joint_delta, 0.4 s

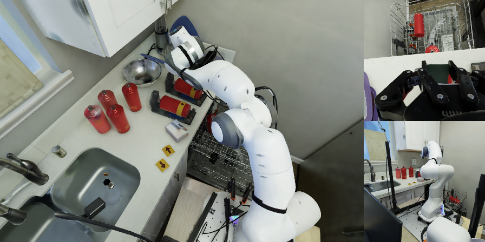R joints 49 45 3 -54 -26 86 -29, 469 -533 152, -43 -17 -89, 7 97 -22, 46. Camera 249 197 878, 25 -50 -83, -89 -45 0

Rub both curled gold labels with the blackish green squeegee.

R493496500466501531503485
